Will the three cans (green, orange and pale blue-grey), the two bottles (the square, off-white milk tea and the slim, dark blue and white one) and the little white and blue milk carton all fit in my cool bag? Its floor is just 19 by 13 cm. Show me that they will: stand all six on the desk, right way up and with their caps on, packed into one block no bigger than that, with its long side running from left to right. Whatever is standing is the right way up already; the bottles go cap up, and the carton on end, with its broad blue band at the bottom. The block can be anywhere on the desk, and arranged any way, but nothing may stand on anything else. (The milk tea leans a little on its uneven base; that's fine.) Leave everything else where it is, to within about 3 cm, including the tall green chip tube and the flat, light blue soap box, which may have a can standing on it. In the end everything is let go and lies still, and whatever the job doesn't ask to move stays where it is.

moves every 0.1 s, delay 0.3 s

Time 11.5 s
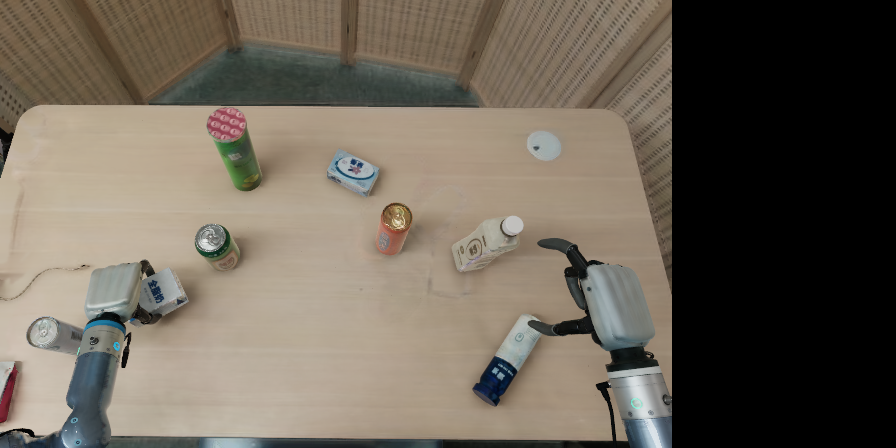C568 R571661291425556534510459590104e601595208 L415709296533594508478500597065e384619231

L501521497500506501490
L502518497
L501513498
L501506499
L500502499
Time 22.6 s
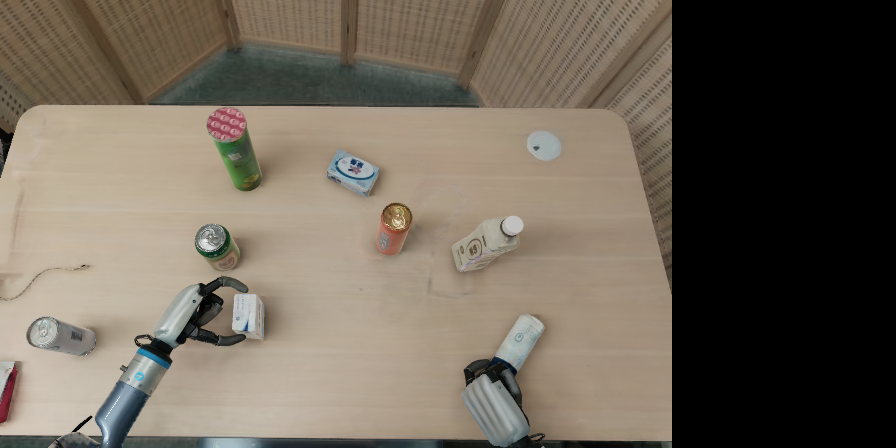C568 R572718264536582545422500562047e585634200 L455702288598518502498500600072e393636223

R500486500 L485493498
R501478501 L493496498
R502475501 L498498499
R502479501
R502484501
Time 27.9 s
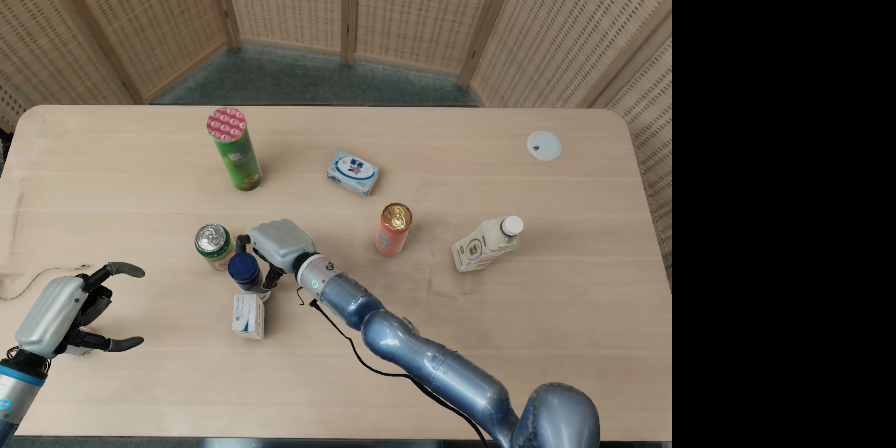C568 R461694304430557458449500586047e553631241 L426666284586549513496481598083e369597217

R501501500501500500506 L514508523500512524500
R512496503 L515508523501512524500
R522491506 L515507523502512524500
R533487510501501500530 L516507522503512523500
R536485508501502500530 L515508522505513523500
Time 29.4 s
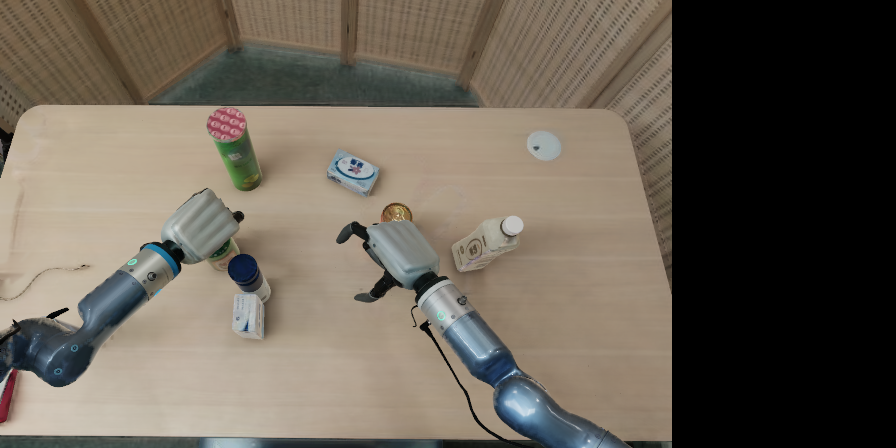C568 R507674301420559486472484595084e589623216 L444684318484597517569499573083e400587254

R514495497502503499500e505495490
R505498500
R502501500
hold
hold
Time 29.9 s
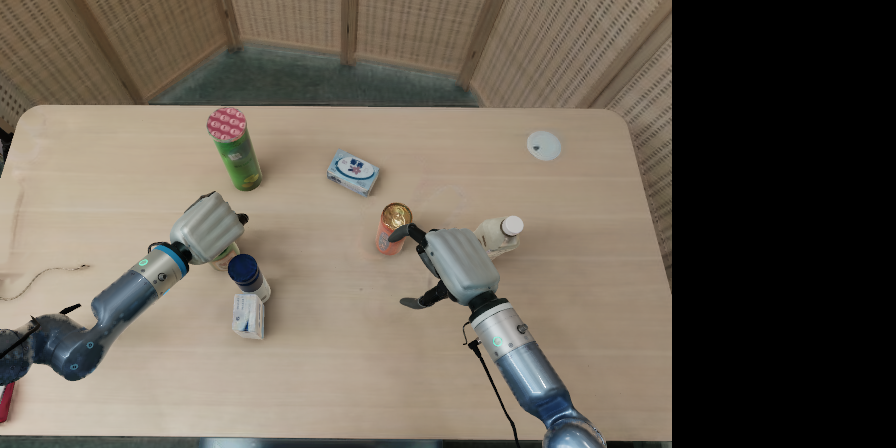C568 R523667298419559499483477596085e594622201 L444689320482597518570500571083e402593255

hold
hold
hold
L495499511501500500517
L490500522500500500517
L488500525500500501510
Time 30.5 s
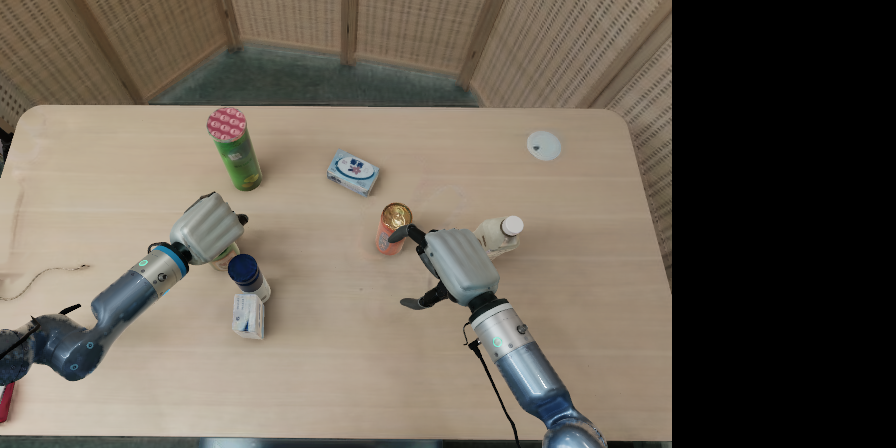C568 R523667298419559499482477596085e594622201 L443689320481597518570500571083e402593255

L491500522501501501505
L496500511
L499500503
hold
hold
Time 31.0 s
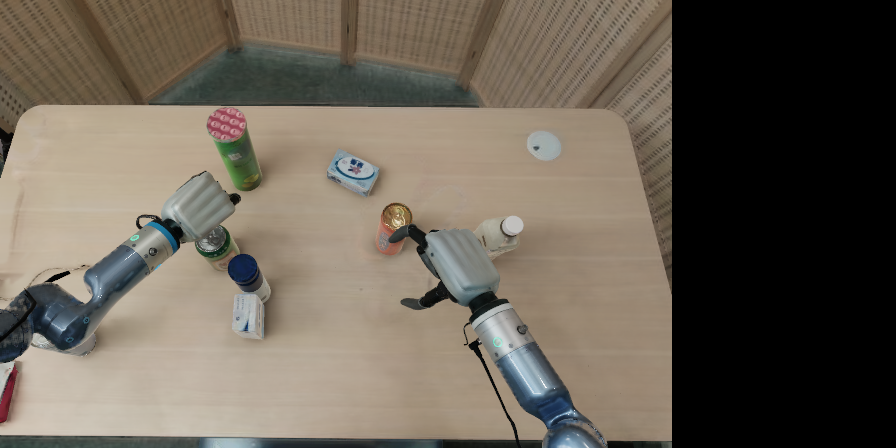C568 R523667298419559499482477596085e594622201 L439689330482597519570499572093e403595255

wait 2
L506500489499500500487
L511500477499500500487
L513499475500500499495
L510497480
L504498490
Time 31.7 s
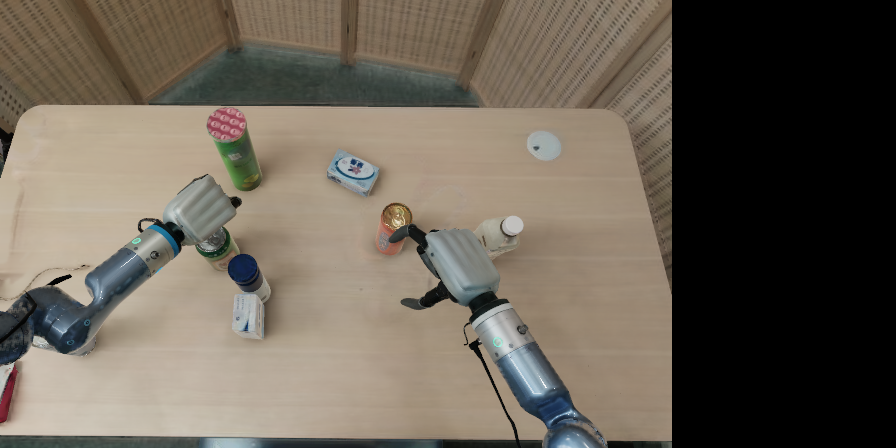C568 R523667298419559499482477596085e594622201 L440690326481596518571501571089e402595255

L499499498
L497498501
L498499501
L498499501
hold
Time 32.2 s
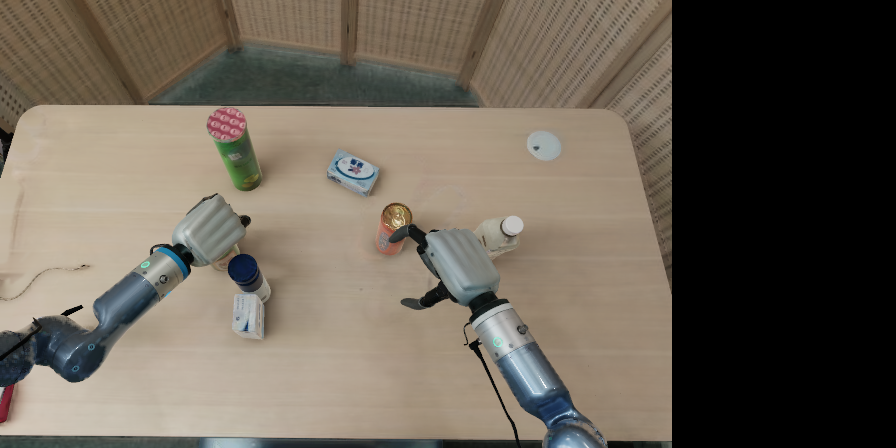C568 R523667298419559499482477596085e594622201 L444690319482597519571500571086e402594254

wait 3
L499508501
L497516503
L496521502
L497520501
L498517501
L498515500
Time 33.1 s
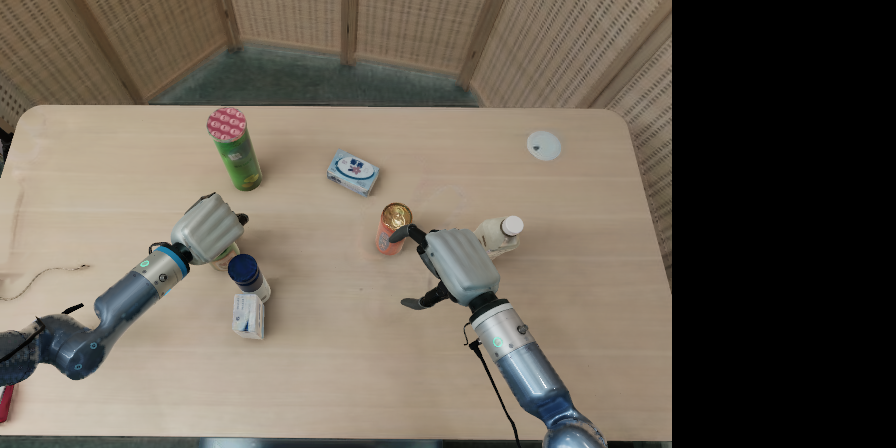C568 R523667298419559499482477596085e594622201 L443693321482596519570499571086e402597254

L499509499499500500460
L500505498499500500460
L500502499500500500460
L501502499500500500460
L501502499499500500460
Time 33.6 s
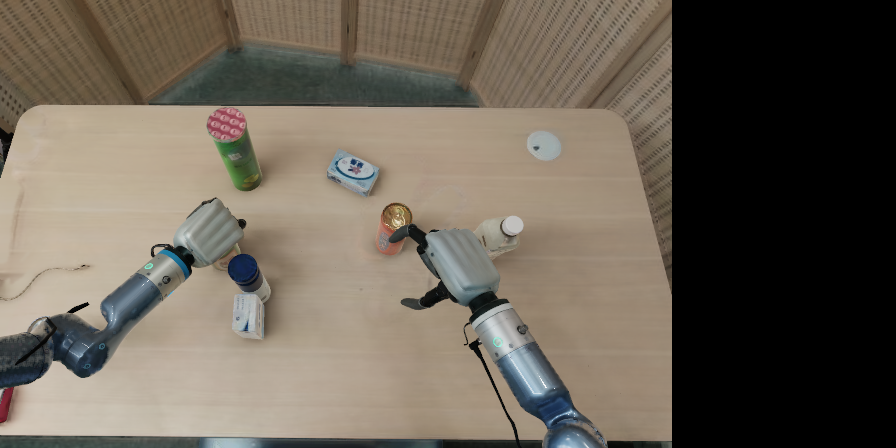C568 R523667298419559499482477596085e594622201 L441699322482596519570499571065e403603254

L501494499
L500487499
L501479501
L501471505
L502475505
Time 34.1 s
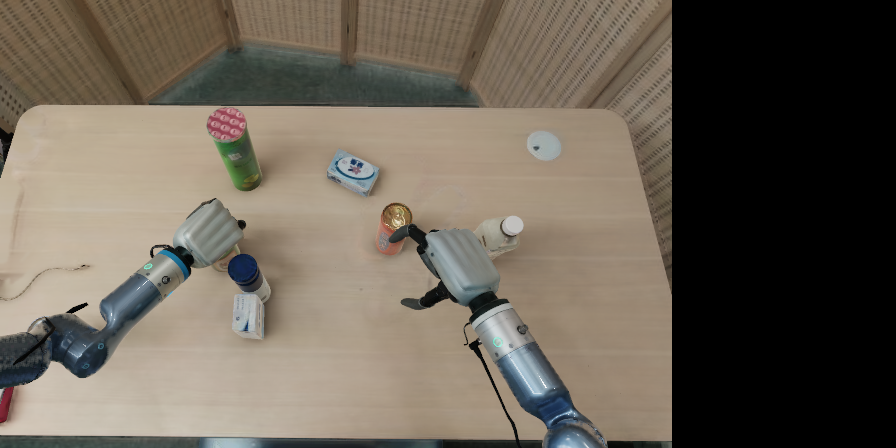C568 R523667298419559499482477596085e594622201 L441699321481597517570501571065e403601254

L502481504
L502488503
L503492504
L502495504
L502496504
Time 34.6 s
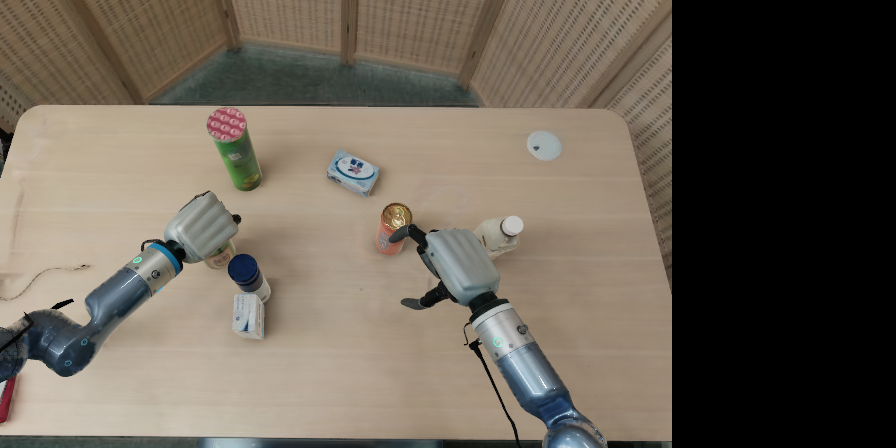C568 R523667298419559499482477596085e594622201 L441690320481597517570501571065e401593254

L502496504
L502495504
L502496503
L501497502
hold
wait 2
